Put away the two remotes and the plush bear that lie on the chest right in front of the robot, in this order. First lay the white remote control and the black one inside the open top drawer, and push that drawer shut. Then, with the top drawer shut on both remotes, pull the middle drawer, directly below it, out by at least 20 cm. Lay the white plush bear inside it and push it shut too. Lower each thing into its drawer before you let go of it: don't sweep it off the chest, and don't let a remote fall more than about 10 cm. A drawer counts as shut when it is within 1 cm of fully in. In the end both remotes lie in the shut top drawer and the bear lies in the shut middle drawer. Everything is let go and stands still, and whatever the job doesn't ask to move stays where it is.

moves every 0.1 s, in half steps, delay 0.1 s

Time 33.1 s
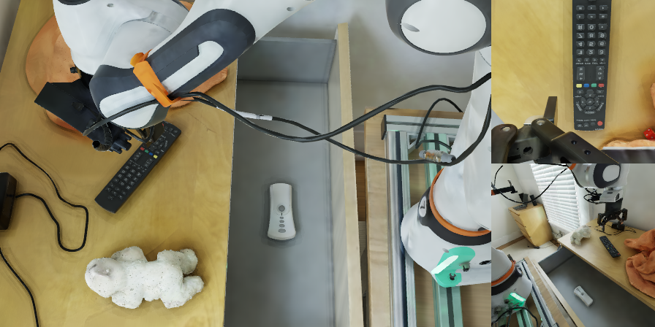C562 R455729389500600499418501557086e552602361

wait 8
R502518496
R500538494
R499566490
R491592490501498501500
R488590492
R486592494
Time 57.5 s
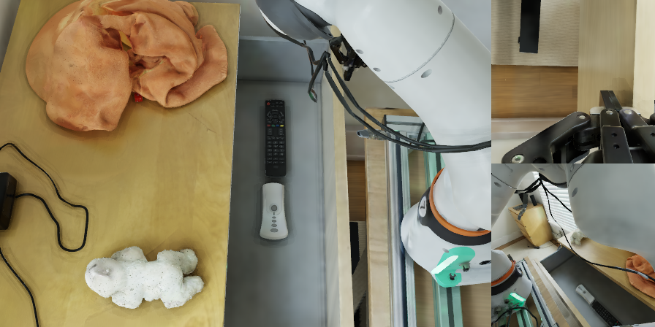C562 R560780455483594470402483503000e532638396

R375508500501498528500
R370508499503498533500
R367508499503498536500
R397506496501498528500
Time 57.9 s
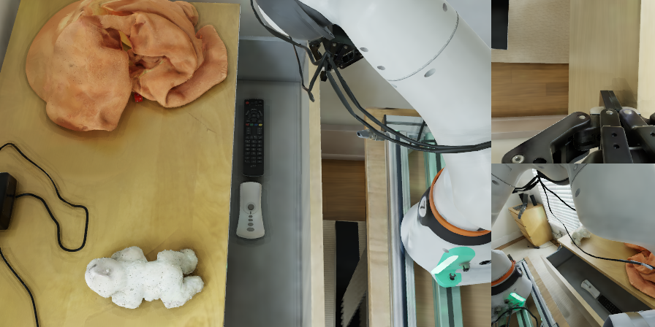C562 R546781456473592472404473503000e532637395

R397506496505500536500
R395508498509502546500
R418506496508502539500
R412506496509502543500
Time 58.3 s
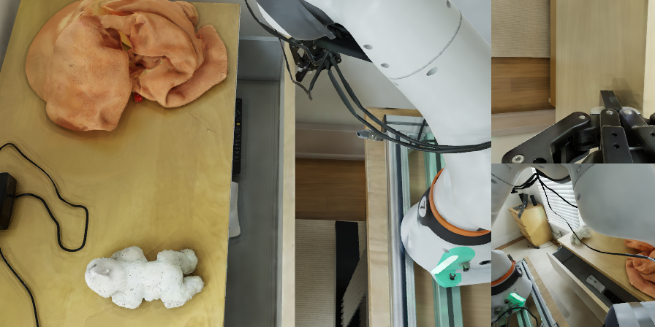C562 R533782456460589476409460504000e532636395

R405504497512502546500
R421502496509502540500
R415502496509502540500
R412502496511502542500
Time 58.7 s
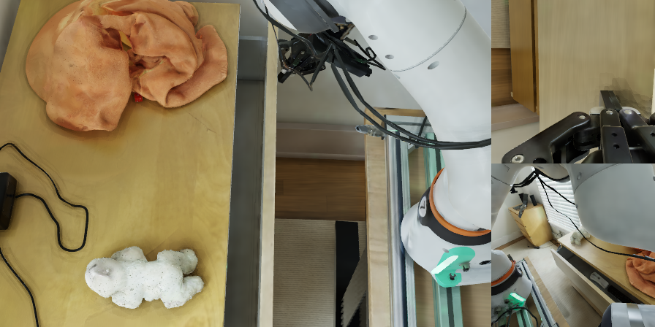C562 R523783457445582482417445504000e534637397

R412504496510502537500
R412504496508500533500
R422502495505498523500
R430502494503496516500
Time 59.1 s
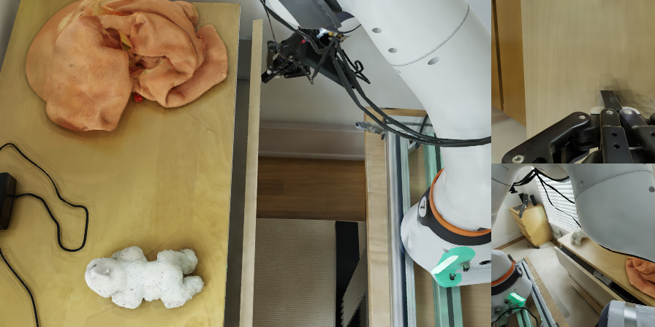C562 R514783457434574488425434504000e535637399

R438504494504496513500
R444506494501496510500
R448506496502496509500
R449508495501496507500
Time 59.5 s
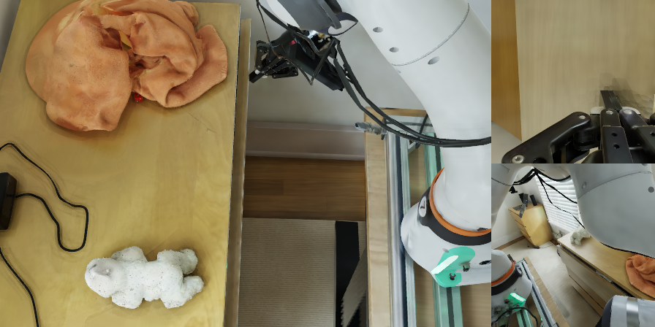C562 R508782457431572488427431503000e534637399

R452510495501496504500
R453510496
R458512495
R458512495
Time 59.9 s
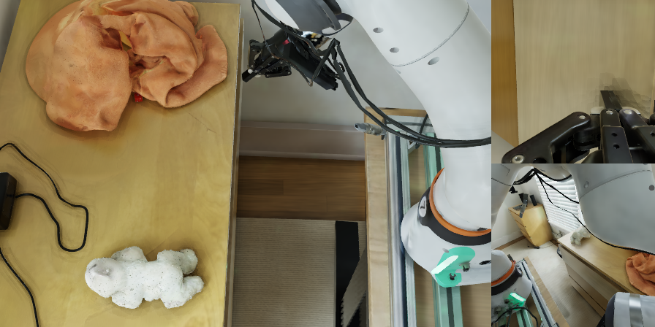C562 R504782457431571488428430502000e534637398

R459514497
R461516495
R462514494
R462514494
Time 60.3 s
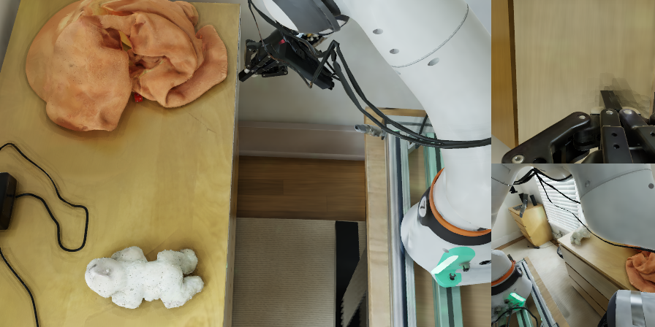C562 R502782457431571488428431502000e534638398

R462514494
R462514494
R462514494
R462514494
R462514494
R462514494
R485518495
R506522495
R533534494
R560546494501500504500
R575554494501500507500
R565578497502500511514
R547598501505500517514
R525606501505500517512
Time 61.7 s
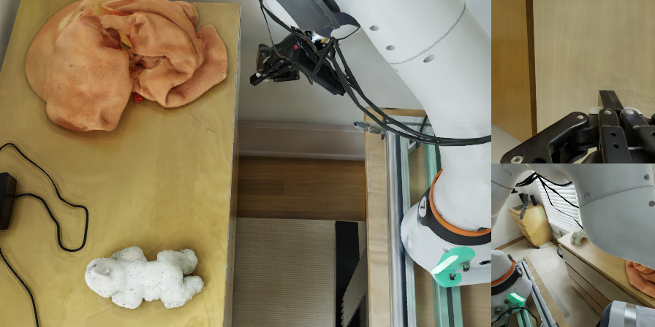C562 R510786457429570489430429504007e535641402

R510620499506500519514
R501628501506498519512
R500624503506498519509
R500628506506500519512
